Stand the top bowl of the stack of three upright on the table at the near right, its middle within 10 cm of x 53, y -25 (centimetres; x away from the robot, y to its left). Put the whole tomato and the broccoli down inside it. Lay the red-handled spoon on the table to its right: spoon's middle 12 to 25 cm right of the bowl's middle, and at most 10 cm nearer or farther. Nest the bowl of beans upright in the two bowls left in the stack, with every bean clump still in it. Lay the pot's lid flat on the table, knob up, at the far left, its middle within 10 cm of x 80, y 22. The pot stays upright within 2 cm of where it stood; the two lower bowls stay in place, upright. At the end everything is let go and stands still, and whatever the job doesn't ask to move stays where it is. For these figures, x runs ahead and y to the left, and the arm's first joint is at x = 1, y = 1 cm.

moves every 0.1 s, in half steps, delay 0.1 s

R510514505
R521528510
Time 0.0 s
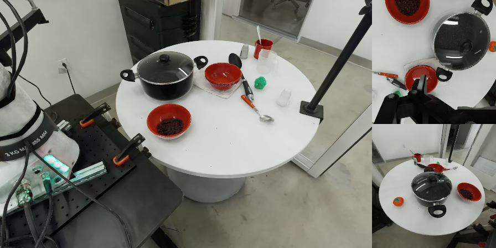C549 R487533394494598521433480571088e400448305

R544558521498500500500
R565584531496500498500
R588614542492500497500
R605632549488498497500
R619642555486498497500
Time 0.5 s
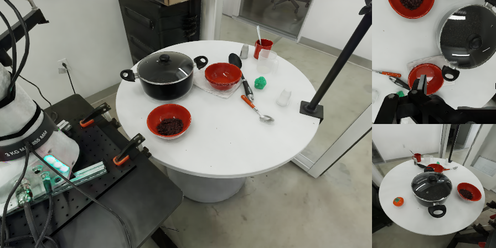C549 R494545397496598519434483573088e408447313

R626644560484498496500
R632644562483498494500
R634642563481496494500
R636640561481496492500
R638640561479496492500
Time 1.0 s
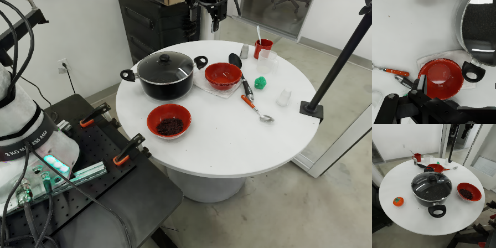C549 R512571407498599510434491574088e429453335

R638636561479498490500
R636634561479498490500
R623620555483500490500
R609606550485500490500
R586582539487502491500
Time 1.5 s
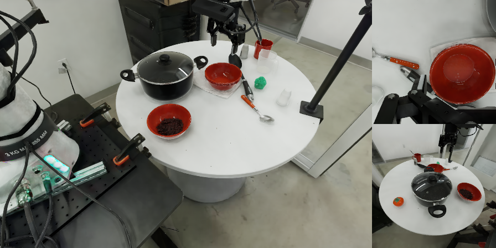C549 R531596416501600500432501573088e447470354

R567562529491502493500
R548532519493502493500
R533512512494502495500
R524496505494502495500
R518490502494502495500
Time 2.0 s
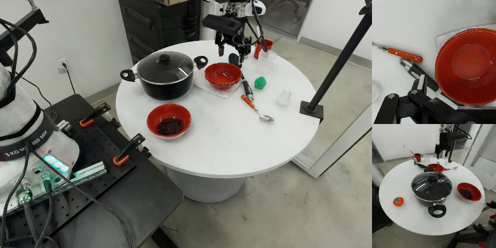C549 R539607420503600497432504573088e454482362

R514490498
R512492497
R508496497
R504498498
hold
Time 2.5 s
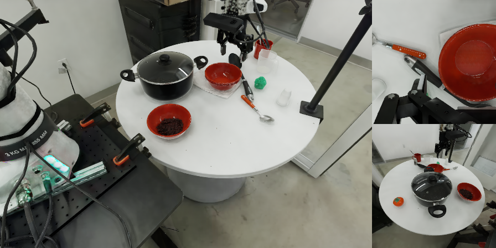C549 R541606420505600495433507574088e454482362

hold
hold
hold
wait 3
R506512499496498496500
R513524495491498491500
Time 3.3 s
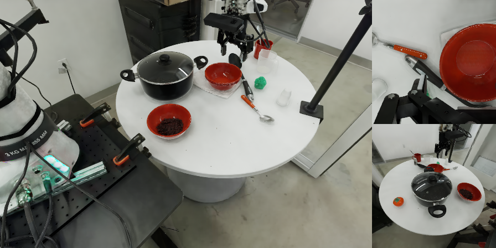C549 R542606420505600494433508574088e454483363

R527554495480500482460
R539580496473500473460
R542596500473500473460
R542606506477498473470
R537594508486498480481
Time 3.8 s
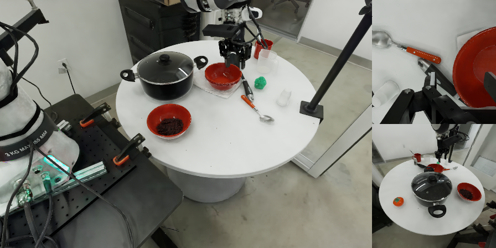C549 R545615417515597479435525571059e453490370

R533578508492498485491
R527556507499498490500
R523538507501498492500
R517520506
R512510505
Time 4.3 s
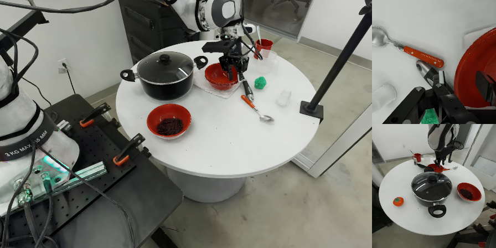C549 R548628417521594473436534569045e454501376

R509504507
R507504507
R506504505
R506506505
R504506502
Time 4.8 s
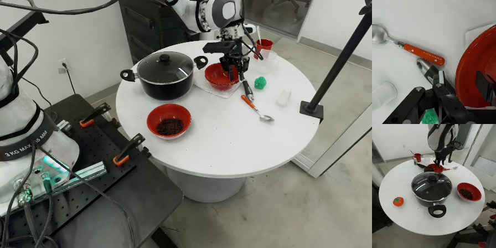C549 R549628418523594473436535569045e454502376

R502506500
hold
hold
hold
hold
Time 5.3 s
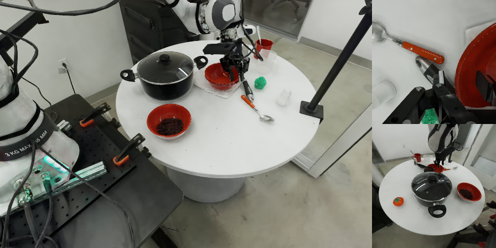C549 R550629418524594474436535569045e454503376

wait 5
R496496498500502502460
R494492495500502502460
R494492495500500502460
R494492495500500502468
R494492497500500502478
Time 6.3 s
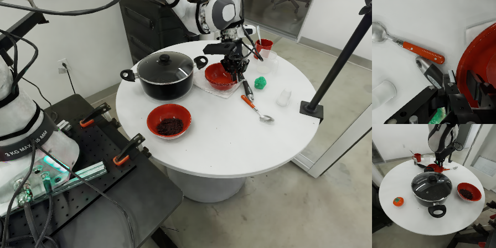C549 R550629418524594474437535569017e454503376

R494494497500500502487
R492488495502500504488
R493480493502500504489
R494474495507500509489
R494472495511500511490
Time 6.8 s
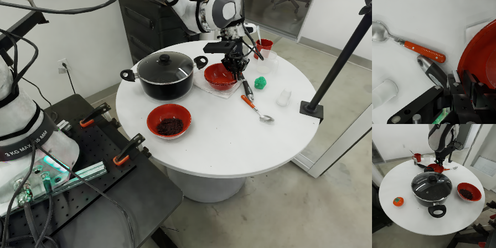C549 R550627418524594475437534570010e454502375

R494474495514498516490
R492478497518498520491
R492480499520498522491
R492478501520498522493
R494472501520498520493
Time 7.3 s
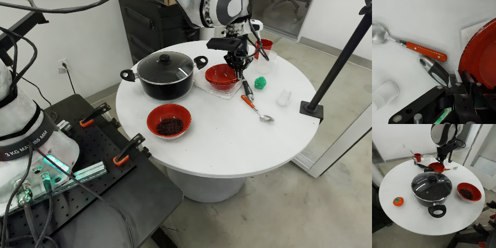C549 R551624417517597482436525572006e457497371

R494464501518498520494
R500454498520496522495
R505444494522496522495
R515438488527496527496
R524432484531498531496
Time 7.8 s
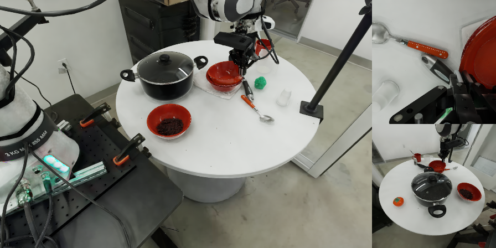C549 R553618414509599492434512574004e461493364

R528438479531496531496
R534442480529496527496
R523462454522496520496
R507478430517496514496
R481498391511496509496
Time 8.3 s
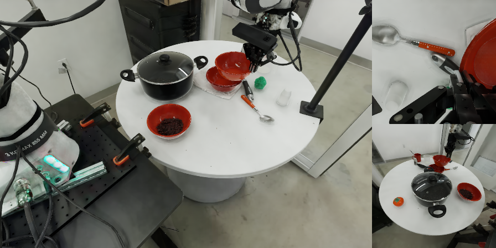C549 R559609405495600505434493575004e467489352

R454510362509496507496
R440518345510496505496
R431520336508498503496
R431522354508498501496
R437524375508498499496
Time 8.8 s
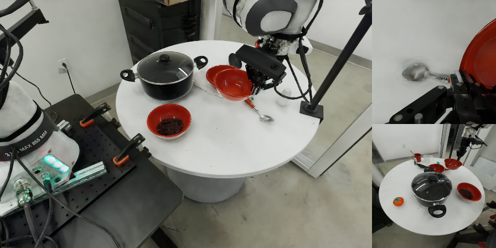C549 R555614380491599506434490574004e467483343

R451524416508498499496
R465524448508498499496
R482512482506498499496
R494500501506498499496
R503492510506498497496
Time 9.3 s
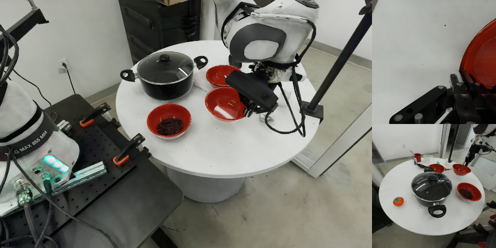C549 R546621360490599506434489574004e466478336

R507488513508498497496
R507488513508498497496
R507488513506498499496
R505490511
R503492506
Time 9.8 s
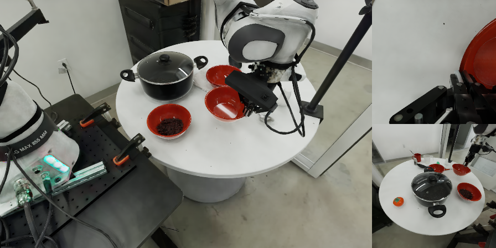C549 R546620361491599508433488573004e466478336

R502496504
hold
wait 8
R502520500498500500496
R506538503494500497496
R510558505492500497496
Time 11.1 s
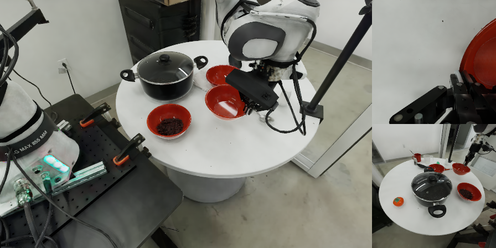C549 R546620362491599509433488573004e466478336

R515572508488500495496
R523570507489502493496
R530562503487502493496
R532546499489502493496
R532534497489502493496
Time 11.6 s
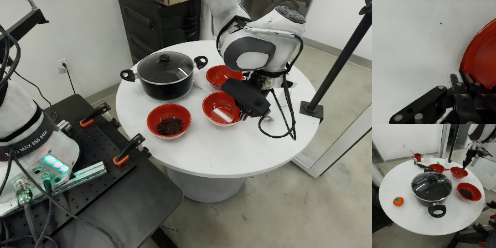C549 R544628364490599506432489573004e469482339

R531522495491502493496
R529514493491502493496
R527512493493502493526
R525510493493502493526
R523510492493502493524
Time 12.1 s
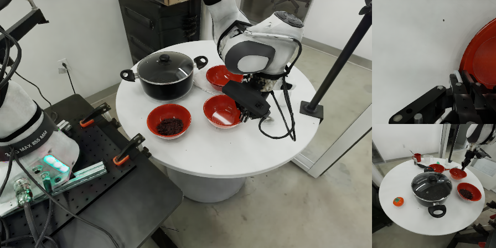C549 R546631364491599505432490573011e470485341

R521512492493502493514
R519492494494502495500
R514470498
R502442496
R489420493502500502500
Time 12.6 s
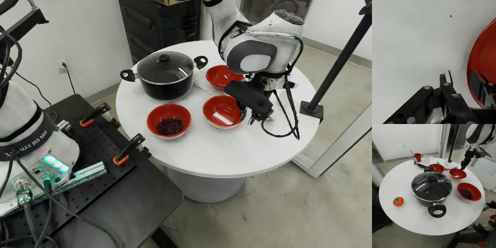C549 R549631364494600502433494574030e470485341

R438412479509500509510
R391410464516500516510
R339422449524500523508
R305432443533498528500
R289442439537498528500
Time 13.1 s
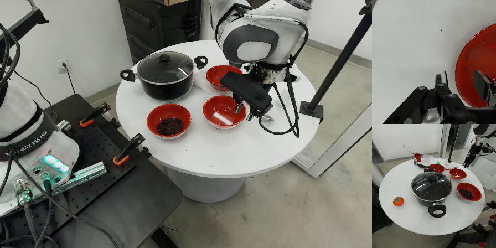C549 R540621359489599507434487574040e464475336

R285448439539498526500
R304456449536498522500
R323462459532496520500
R362472477525496513500
R392480493521496508500
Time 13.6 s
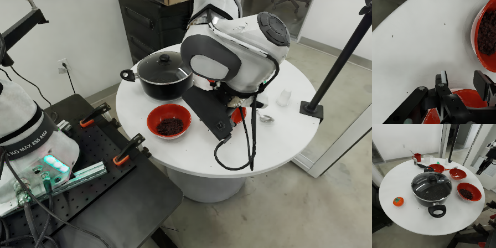C549 R509617348474593525439464571040e455464324

R429482505516498504500
R455482509512498503500
R473480511510498501500
R481478510510498499500
R483478510510498499500
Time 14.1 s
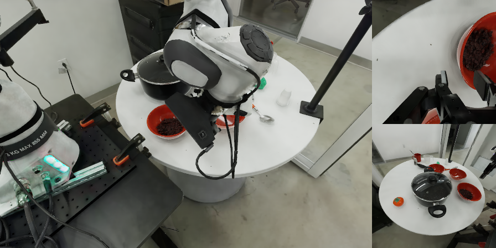C549 R500617346471591528440459569040e452461322

R483478508510498499500
R485480504508498499500
R490484503
R494490501
R496498502
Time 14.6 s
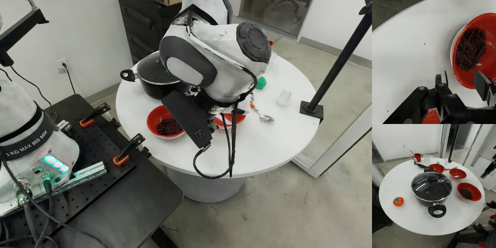C549 R498615347471590532439457566040e450460321

hold
R502506500
R504506500
R504506500
R504506500
R504506500
R504506500
R504506500
R504506500
R499522506
R497538512
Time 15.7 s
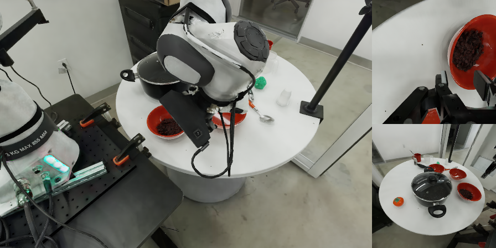C549 R497614347471590532439456566040e449460321

R490568523
R483592530
R481596530
R483592528
R492572521
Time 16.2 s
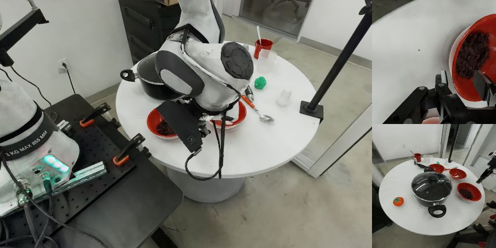C549 R493625351470590533440456566040e456465323

R498552516
R503534512
R505524509
R507514507
R508508503
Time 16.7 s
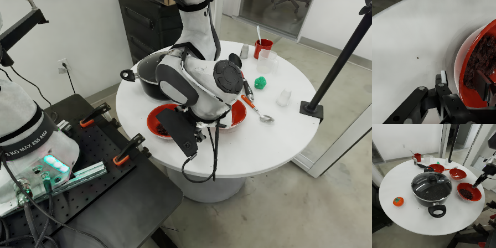C549 R491634354469589533440455566040e463471324

R508506501498500498460
R508504501498500498460
R506504501498500498463
R504504500498500498473
R502502500498500498484
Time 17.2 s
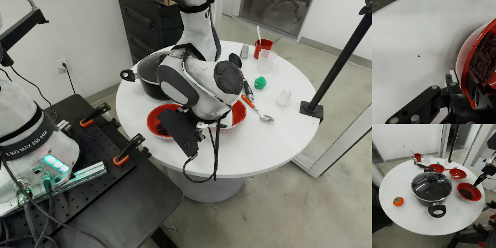C549 R492635354470590533440456566011e464472324

R500502500498500498494
R498482500
R496464498
R509428509
R520396518
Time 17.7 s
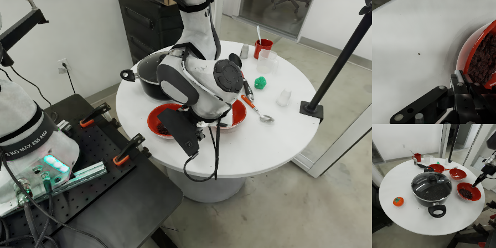C549 R493634355471590532439457566003e463471325

R553376546
R581368571
R609386592
R626408604497500506497
R631436607495500508497
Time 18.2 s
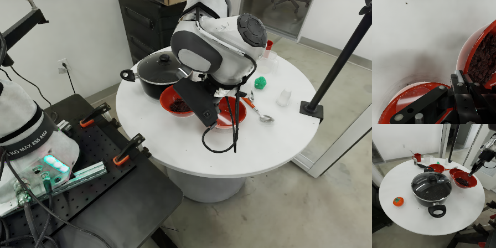C549 R507617368474591534438458566003e456465328

R637458607495500510497
R641480610493500509497
R643496614493500509497
R643510616493500509497
R640518620493500509497
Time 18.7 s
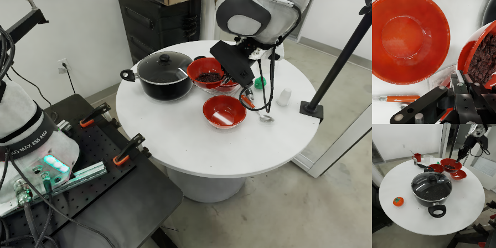C549 R532607392474590535437457565003e462474335

R628524604491500509497
R617528591491500507497
R592532562489500507497
R572532538489500505497
R549524511489500505497
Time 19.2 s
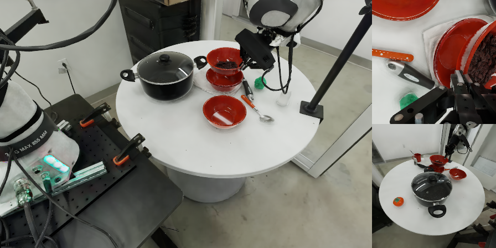C549 R550610414472589536438455564003e473493344

R533512491489502505497
R520502480489502505497
R513494475489502505497
R509492475489500505497
R505492474489500505497
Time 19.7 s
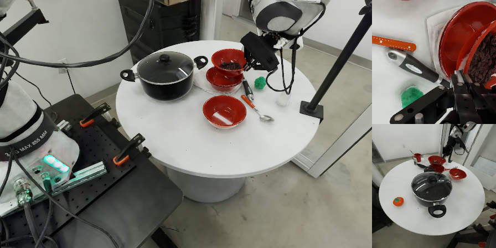C549 R555613417472589536438455564003e476501346

R504494478490500503497
R503498486494502501497
R501500494
hold
hold
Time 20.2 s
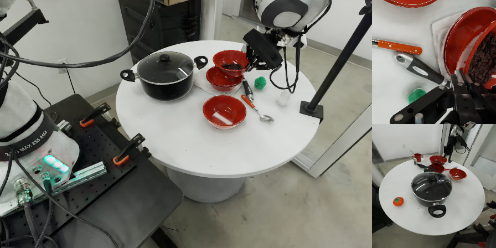C549 R556612414471590532439457567003e476502346

hold
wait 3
R494514503
R489528507502498500497
R483552510
R478570514504500500497
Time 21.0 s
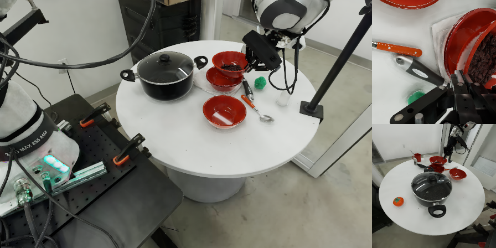C549 R555614414470590531440457567003e477503347

R482570514506500501497
R486562517508500499497
R492544515508500499497
R496528516508500497497
R501516514510500497497
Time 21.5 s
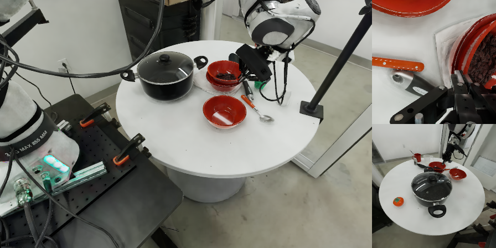C549 R551625415468590530441456567003e478508348

R502510514510500497497
R502506514510498497497
R504504515510500497497
R504502515508500497497
R504502515508500497497
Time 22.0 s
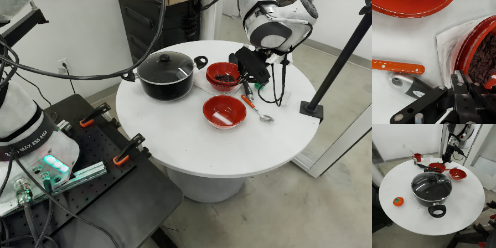C549 R550627415468590530441456567003e478509348

R505502513508500497527
R505502513508500497527
R503502512508500497525
R501504506506500499516
R505488494504500500506
